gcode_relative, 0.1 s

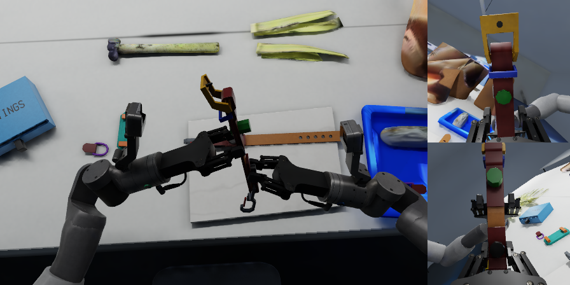R 409 -76 215, 21 95 23, 84 -6 -54, 26. L 447 -44 270, 16 -92 35, -84 6 54, 41. Camera 279 3 850, 28 -2 -96, -6 -100 0

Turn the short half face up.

T1 G91 G1 X-0.2 Y-0.1 Z0.3 A0.0 B0.0 C0.0 S13.9
T2 G91 G1 X0.0 Y0.0 Z0.0 A-0.1 B0.1 C0.0 S14.5
